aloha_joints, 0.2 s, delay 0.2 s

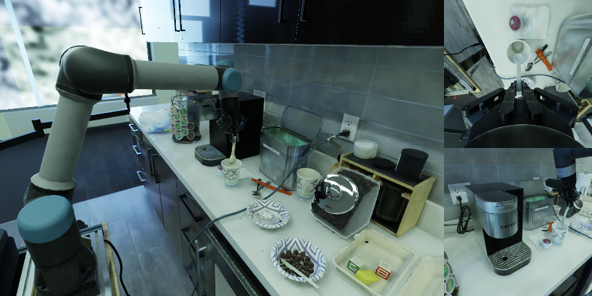R joints -173 -64 71 -90 -113 -72, 636 112 243, -6 -40 -91, 98 -17 1, 11. Camera 154 -648 599, 45 80 -41, 87 -49 0
[-3.025, -1.122, 1.248, -1.573, -1.974, -1.254, 0.13]

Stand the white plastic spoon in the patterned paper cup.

[-3.018, -1.075, 1.386, -1.752, -1.972, -1.247, 0.00]
